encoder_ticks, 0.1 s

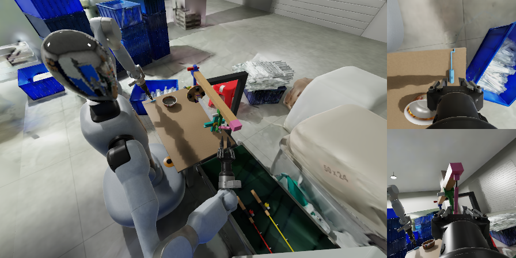R joints -60 12 -5 95 104 27 -63, 452 -245 668, 47 80 37, 88 -40 -26, 28. L joints 88 52 21 -110 61 1 -18, 283 564 443, 27 6 -96, 6 100 8, 35. Camera 75 -585 1304, 32 57 -76, 87 -49 0
1360,2181,1996,3134,3228,2355,1332,28,3054,2645,2282,791,2743,2056,1843,35

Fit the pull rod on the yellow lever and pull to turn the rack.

1360,2181,1996,3134,3228,2355,1332,28,3074,2629,2261,788,2736,2059,1877,36
